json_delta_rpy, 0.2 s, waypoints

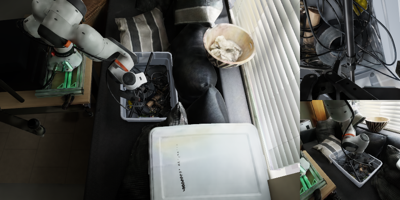R 400 -163 -98, 1 40 -92, -91 39 16, 87. Camera 472 -891 1128, 2 45 -89, 100 -6 -1

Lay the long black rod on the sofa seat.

{"arm": {"position": {"x": 13.2, "y": 1.5, "z": -38.5}, "rotation": {"roll": 2.6, "pitch": -4.0, "yaw": 0.4}}}
